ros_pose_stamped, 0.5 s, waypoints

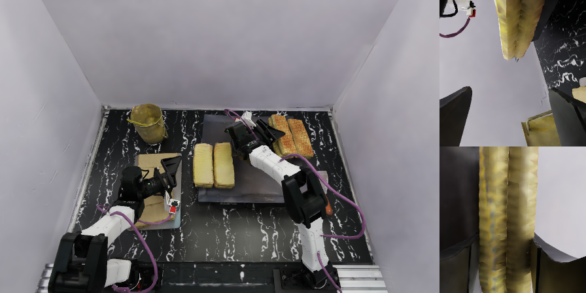R 486 -218 167, 65 -73 -21, -1 -29 96, 50. L 351 164 159, 52 -82 -24, -4 26 -97, 87. Camera -82 31 985, 53 -2 -85, 0 -100 3
right_pose: {position: {x: 0.4864, y: -0.2179, z: 0.1672}, orientation: {x: 0.752, y: 0.203, z: 0.281, w: 0.561}}
right_gripper: {position: 0.0503}
left_pose: {position: {x: 0.3506, y: 0.1642, z: 0.1585}, orientation: {x: -0.179, y: 0.766, z: -0.582, w: 0.205}}
left_gripper: {position: 0.0871}

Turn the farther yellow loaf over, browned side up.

right_pose: {position: {x: 0.4789, y: -0.2269, z: 0.1505}, orientation: {x: 0.749, y: 0.223, z: 0.255, w: 0.569}}
right_gripper: {position: 0.0480}
left_pose: {position: {x: 0.3506, y: 0.1642, z: 0.1586}, orientation: {x: -0.178, y: 0.766, z: -0.583, w: 0.205}}
left_gripper: {position: 0.0877}
